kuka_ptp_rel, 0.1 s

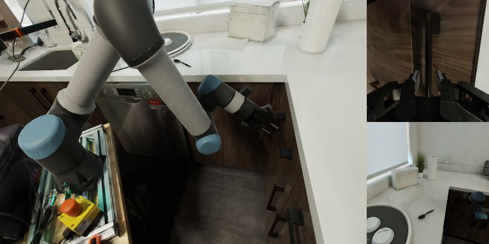R joints -265 -41 110 -209 -107 -76, 121 -694 -93, -23 -75 -63, -18 -60 78, 27. Camera -351 -446 420, 73 10 -67, -1 -99 -16

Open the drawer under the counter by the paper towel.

PTP_REL {A1 -0.15, A2 0.66, A3 -0.80, A4 0.14, A5 0.12, A6 -0.09}
GRIP(26.9)
